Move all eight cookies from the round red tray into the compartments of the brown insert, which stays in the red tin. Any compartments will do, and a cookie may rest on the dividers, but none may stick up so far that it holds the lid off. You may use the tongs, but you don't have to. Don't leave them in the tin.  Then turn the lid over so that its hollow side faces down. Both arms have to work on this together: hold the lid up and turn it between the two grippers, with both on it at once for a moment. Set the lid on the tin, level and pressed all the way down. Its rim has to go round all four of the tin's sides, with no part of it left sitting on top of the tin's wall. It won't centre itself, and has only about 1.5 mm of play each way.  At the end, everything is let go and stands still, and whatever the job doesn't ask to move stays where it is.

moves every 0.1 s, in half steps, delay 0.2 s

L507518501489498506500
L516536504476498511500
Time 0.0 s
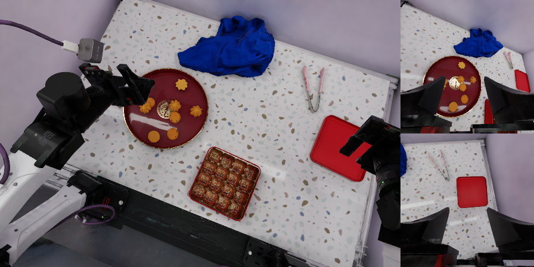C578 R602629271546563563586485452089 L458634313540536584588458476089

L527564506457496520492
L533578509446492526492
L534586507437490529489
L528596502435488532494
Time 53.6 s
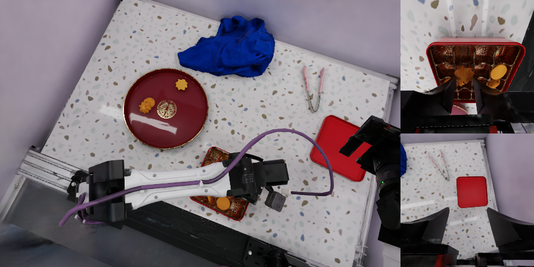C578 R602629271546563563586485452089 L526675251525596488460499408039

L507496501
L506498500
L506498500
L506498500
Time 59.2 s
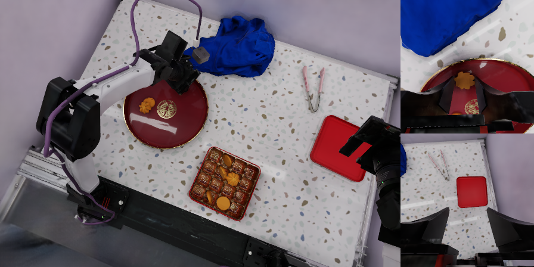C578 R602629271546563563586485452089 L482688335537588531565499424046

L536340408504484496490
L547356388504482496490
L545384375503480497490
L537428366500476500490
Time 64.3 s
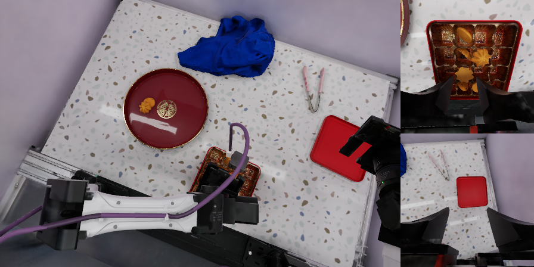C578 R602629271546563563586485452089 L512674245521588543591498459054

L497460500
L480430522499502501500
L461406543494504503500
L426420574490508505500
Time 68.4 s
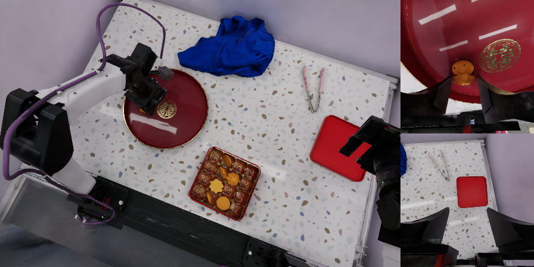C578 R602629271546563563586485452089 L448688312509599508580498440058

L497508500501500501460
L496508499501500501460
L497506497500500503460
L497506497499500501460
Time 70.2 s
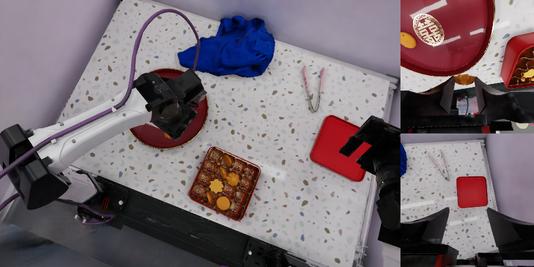C578 R602629271546563563586485452089 L477666283508599507581498442045

L602486398501472501490
L601486397500474503490
L599484398501474501490
L599482398503474503490
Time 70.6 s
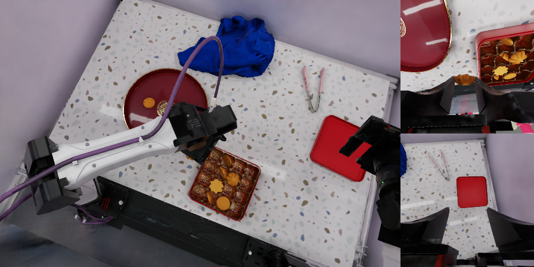C578 R602629271546563563586485452089 L495665267509599508584497446045

L594486402503476503490
L588490402503476503490
L568508418503478506490
L553524434503480506490
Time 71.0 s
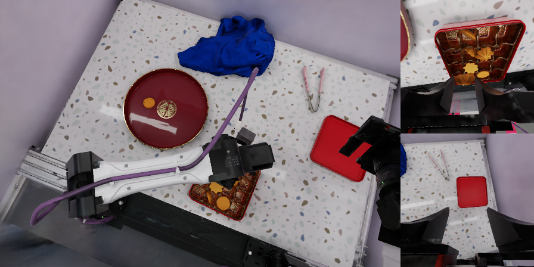C578 R602629271546563563586485452089 L513665250510599508587495451045

L523536464505482507490
L506540484504486504490
L500524497507490501490
L500516503507492498490
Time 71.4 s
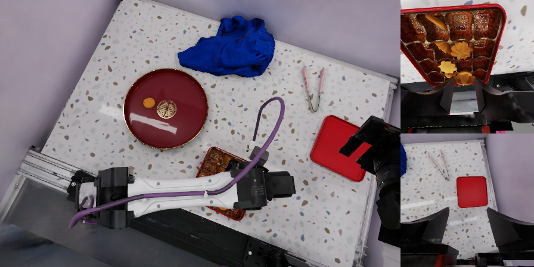C578 R602629271546563563586485452089 L521671239507600507590497456045

L507500504507494495490
L507494501506496497490
L504490501506496497490
L501490501506496497490
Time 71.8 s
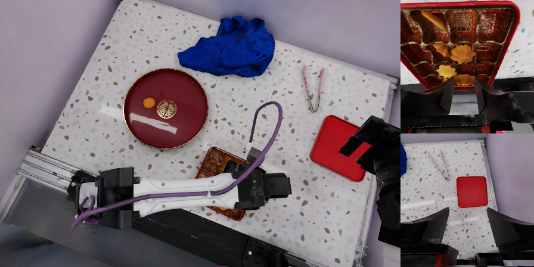C578 R602629271546563563586485452089 L521675239505600508591499458045

L503490500506496497490
L501490501504496498490
L501488501
L500488503
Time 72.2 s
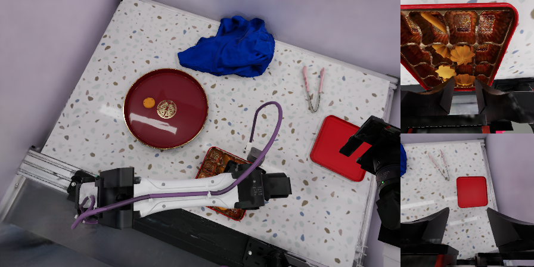C578 R602629271546563563586485452089 L521675239506600508591498458045

L500488500
L500488500
L500488500
L503488500
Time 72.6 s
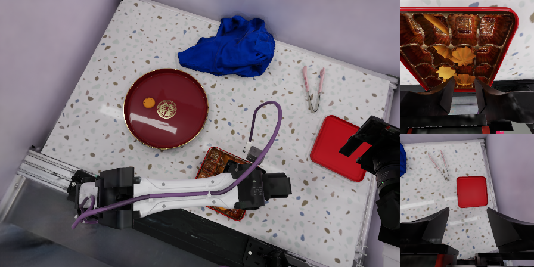C578 R602629271546563563586485452089 L521675240505599510592499460045

L501490499
L500492500
L499496499
L499496499
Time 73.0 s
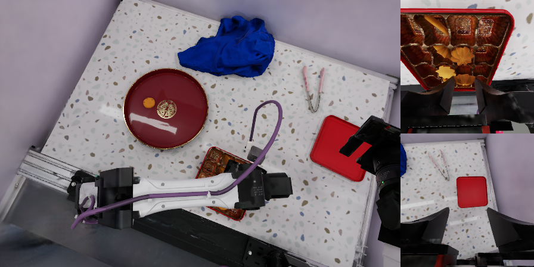C578 R602629271546563563586485452089 L522674240506599510592498460045

L499496499
L500496500
L500496500
L500496500
L500496500
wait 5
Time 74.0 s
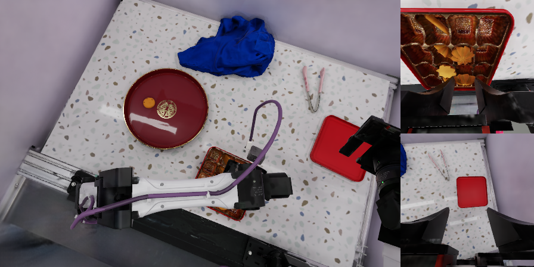C578 R602629271546563563586485452089 L522674240506599510592498460045

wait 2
L500512497
L499524499
L497524497500500500514
L496522499501500501508
L504512498501500499508
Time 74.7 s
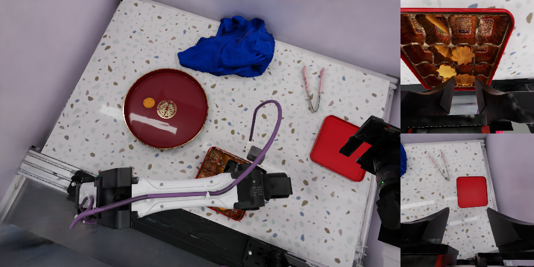C578 R602629271546563563586485452089 L521674240506599510592499460045

L507508498
L506508500
L506508500
L504508498
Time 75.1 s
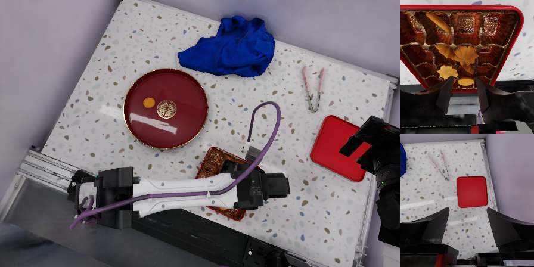C578 R602629271546563563586485452089 L520676240505599510592500460053

L501482499
L500456500
L481428521500506500500
L462406541501512501500
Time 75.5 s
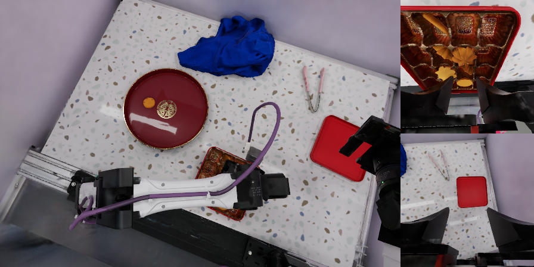C578 R602629271546563563586485452089 L521676240506599510592498460053

L424426574502522504500
L401450602502530507500
L384480622502536507500
L386500623500540508500
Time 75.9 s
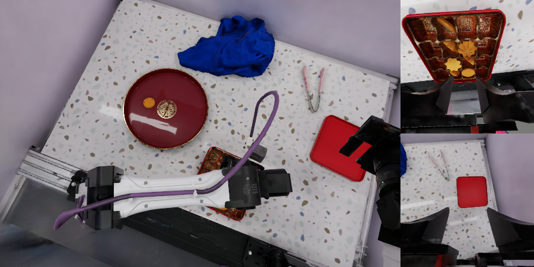C578 R602629271546563563586485452089 L517664244510599511589496455053

L398510616499546504500
L408510611499548501500
L409510610497550500500
L409506610499552499500
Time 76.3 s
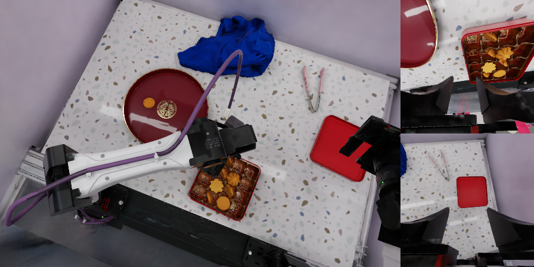C578 R602629271546563563586485452089 L498662264507599511582500443053

L409506610497552497505
L408508611497552497505
L408508611496552499505
L407508610496552499500
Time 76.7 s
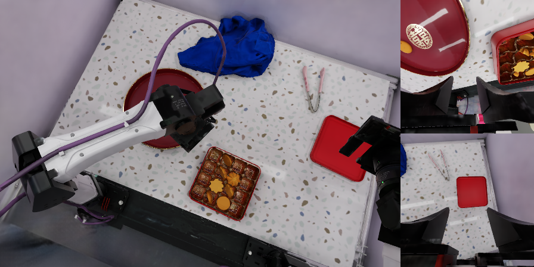C578 R602629271546563563586485452089 L482662282508599510571501430055

L408516606496554499500
L411524603496554499500
L423542592496552499500
L435560582494550497500
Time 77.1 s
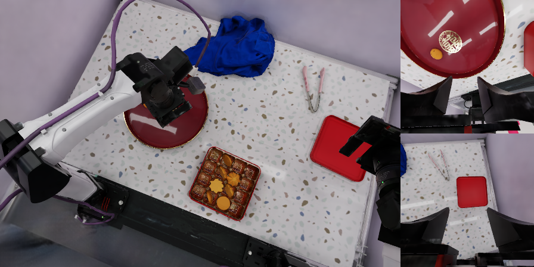C578 R602629271546563563586485452089 L467662299509599509557502418058

L448584571493548499500
L454604564489544500500
L471614549490534499500
L486614536491524498500
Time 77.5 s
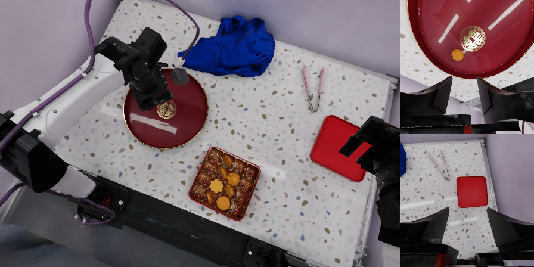C578 R602629271546563563586485452089 L455666312510599508541503409058

L501604520493516493500
L508592512493510493500
L509574511494506492500
L506560508493502493500
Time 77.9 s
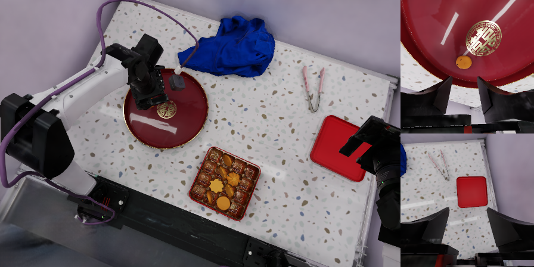C578 R602629271546563563586485452089 L451679316509599505531502405058

L503546506493502493500
L503538503491502495500
L500536497490500496500
L500534494489500498500
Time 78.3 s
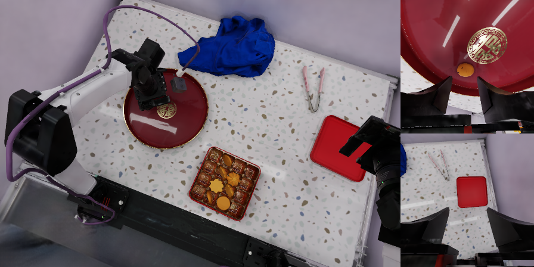C578 R602629271546563563586485452089 L452684318510599507529504404058

L498534493487500496500
L498534493486500498500
L497530492489500498500
L498518496493500499500
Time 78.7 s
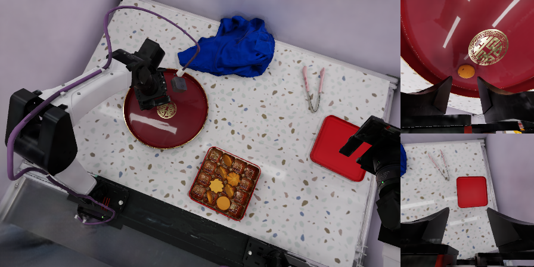C578 R602629271546563563586485452089 L452685318511599506529503404058

L501504499
L503498500
hold
hold
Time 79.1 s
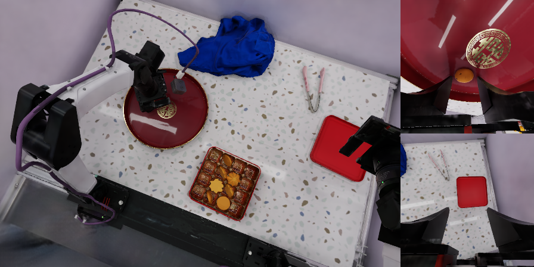C578 R602629271546563563586485452089 L452689317511599502529499404058

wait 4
L501502501
L501506501
L501506501500500500460
L500506500500500500460
L500506497499500501460
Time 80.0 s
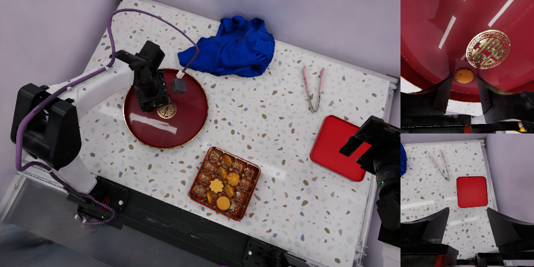C578 R602629271546563563586485452089 L452689318512599502529499404053

L500506497499500501460
L500506497499500501460
L500506497499500501460
L501482496
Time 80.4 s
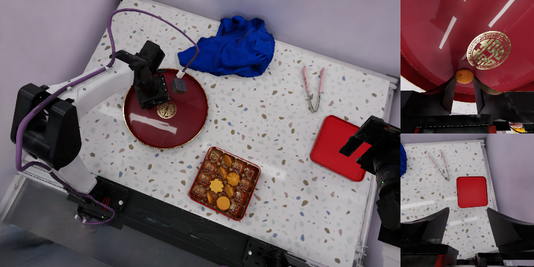C578 R602629271546563563586485452089 L452689318512599503529499404040

L500458494
L519420474499510501490
L539382457500520500490
L561360437503530500490
L576348418504538498490
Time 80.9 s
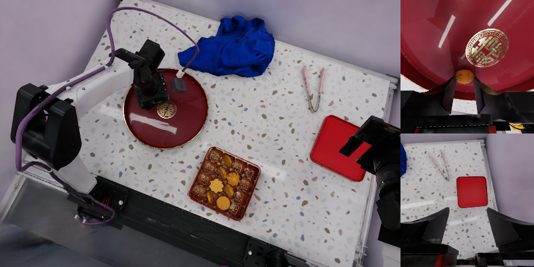C578 R602629271546563563586485452089 L452687317511599501529498404040

L582376399503540500490
L582408385499538501490
L583444378497536503490
L587462376497532503490
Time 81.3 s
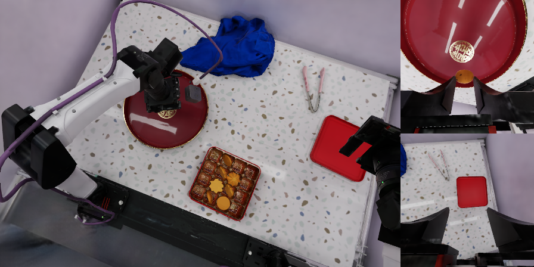C578 R602629271546563563586485452089 L466669307513599501509500400040

L592466383501528499490
L596466387503526497490
L598466391504526496490
L599472393503526497490
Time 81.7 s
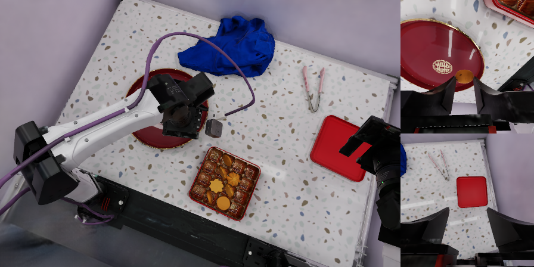C578 R602629271546563563586485452089 L481667288511599496486497401040

L595486394501526501490
L589498397502524504490
L573514415502520504490
L558526431503514503490
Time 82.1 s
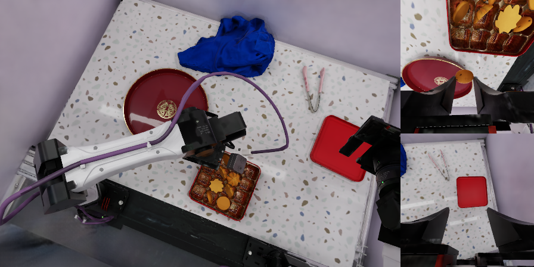C578 R602629271546563563586485452089 L498664270513599494468499405040

L531536463504506501490
L522540488
L514532502504496496490
L509526505506496497490
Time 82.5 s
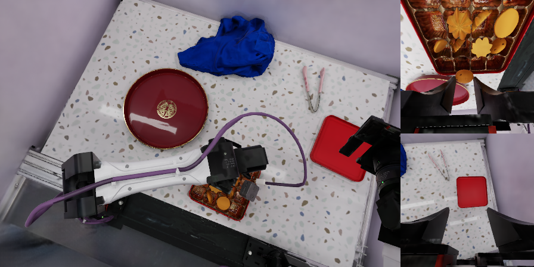C578 R602629271546563563586485452089 L506670259509599492457497410040

L510514504504496498490
L507506504504496498490
L506502503504496498490
L503500503504496498490
